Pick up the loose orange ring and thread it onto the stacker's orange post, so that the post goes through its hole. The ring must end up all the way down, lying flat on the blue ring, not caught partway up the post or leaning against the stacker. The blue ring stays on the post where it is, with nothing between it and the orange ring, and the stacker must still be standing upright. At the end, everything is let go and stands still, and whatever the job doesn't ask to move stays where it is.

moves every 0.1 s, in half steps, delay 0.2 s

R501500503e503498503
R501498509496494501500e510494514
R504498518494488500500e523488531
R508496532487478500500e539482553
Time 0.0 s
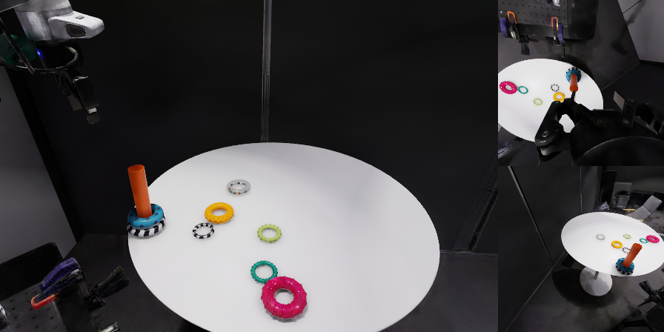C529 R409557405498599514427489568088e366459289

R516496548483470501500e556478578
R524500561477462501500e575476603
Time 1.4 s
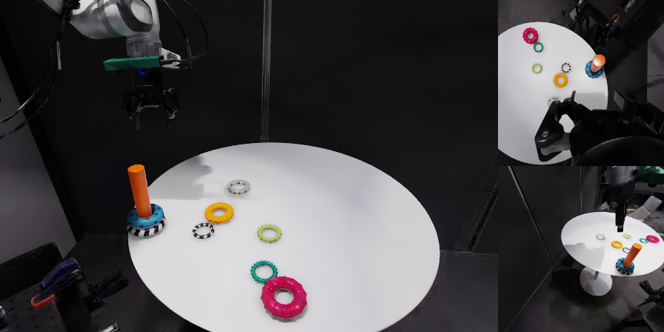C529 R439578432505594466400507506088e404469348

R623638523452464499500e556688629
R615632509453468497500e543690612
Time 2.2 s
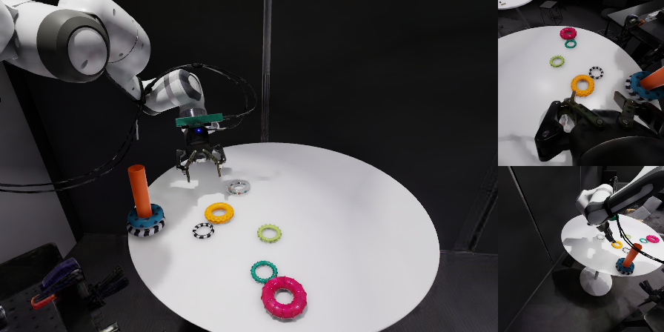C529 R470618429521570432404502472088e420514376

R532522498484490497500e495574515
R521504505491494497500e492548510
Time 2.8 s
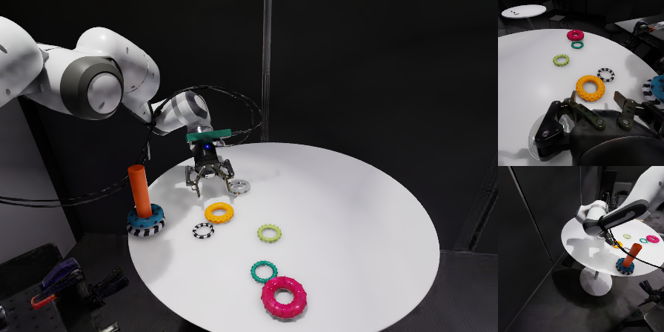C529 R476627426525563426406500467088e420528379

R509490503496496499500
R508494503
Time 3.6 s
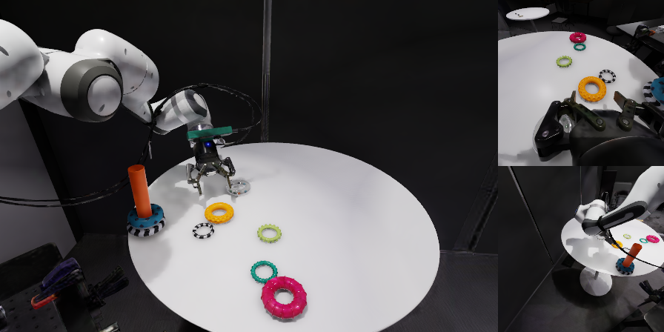C529 R477626427527561426406500465088e419530380

hold
R505514479
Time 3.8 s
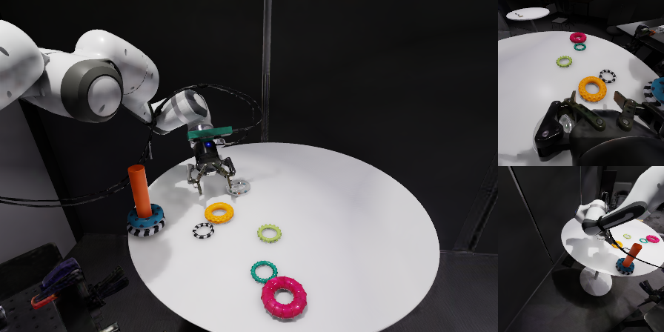C529 R477626427527561426406500465088e419530380

R509528461
R509528461
R509532455
R509528455
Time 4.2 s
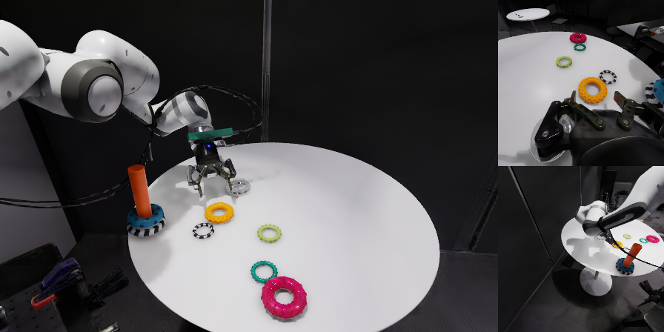C529 R478627425527560425406499465088e420530380

R506522458
R502514463505502497500
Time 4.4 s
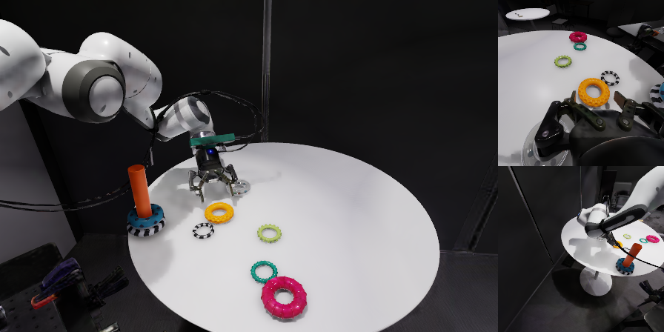C529 R479630422527560425406498465088e421530379

R498510468506502496500
R496506473506502496500
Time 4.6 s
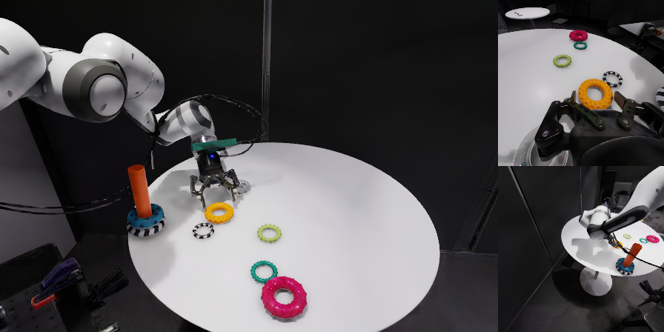C529 R481633419527560425406497465088e422529378

R494504479506502496500
R495500484506502496500
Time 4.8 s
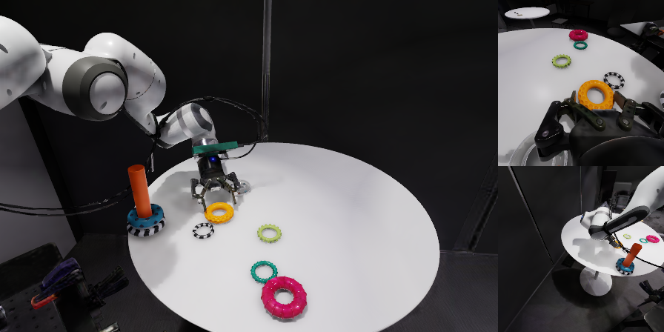C529 R481634418527560424407497465088e423528378

R494498487508504496500
R495496490508504496500
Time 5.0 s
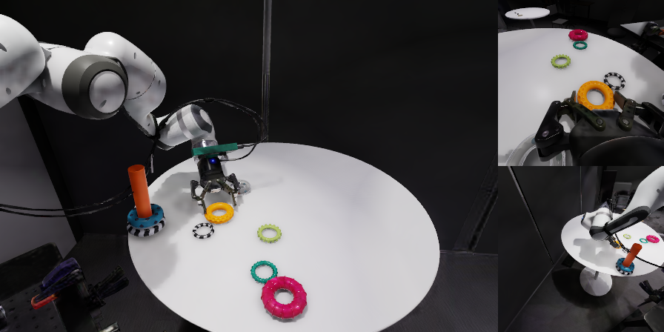C529 R481635417527559424407497464088e423528378

R494494492507504498500
R494494492507504498500
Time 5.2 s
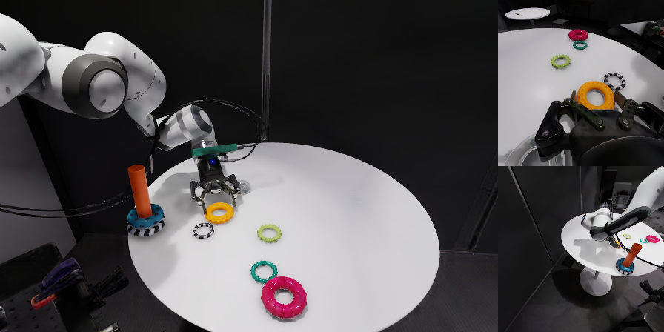C529 R481635416527559424407498464088e423527378

R492496493507504498500
R492502487
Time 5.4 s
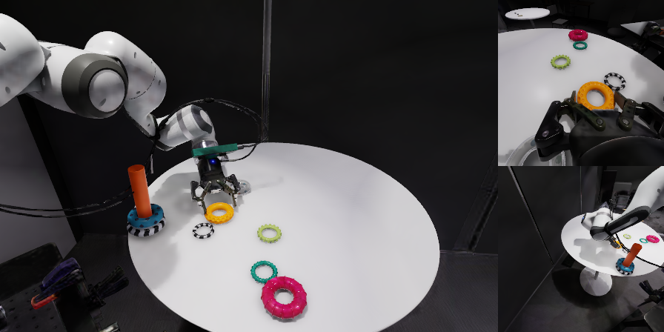C529 R481635416527560425407498465088e423527378

R487512481
R484520478
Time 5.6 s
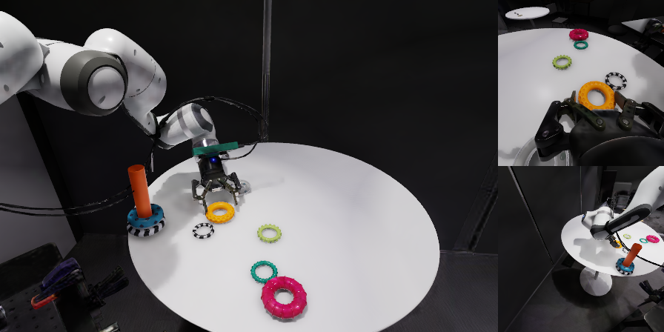C529 R482634417528561426406500465088e423525377

R482528477
R482532479
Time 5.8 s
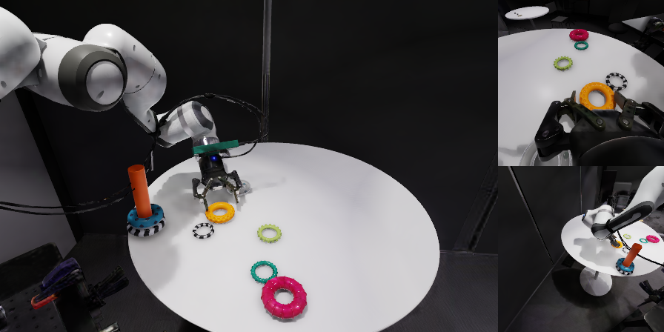C529 R483633417528562427406502466088e424524377

R483528482
R484524484
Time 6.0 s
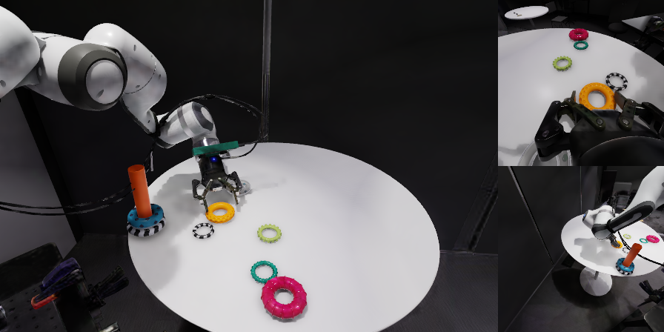C529 R483634416528562427406502466088e424523377

R486522485
R488520485
